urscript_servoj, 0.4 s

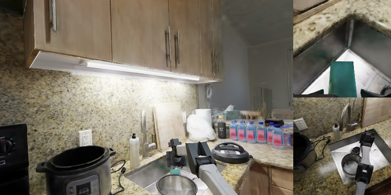R joints -38 166 146 -18 8 6, 534 -437 81, 53 -59 -61, -74 -67 1, 74. Camera -46 402 576, 71 -71 1, -71 -71 -4
servoj([-0.6567, 2.8987, 2.5438, -0.3113, 0.1448, 0.1082])
rq_move(0)

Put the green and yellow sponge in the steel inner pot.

servoj([-0.6567, 2.9084, 2.4296, -0.1867, 0.1430, 0.1073])
rq_move(1)
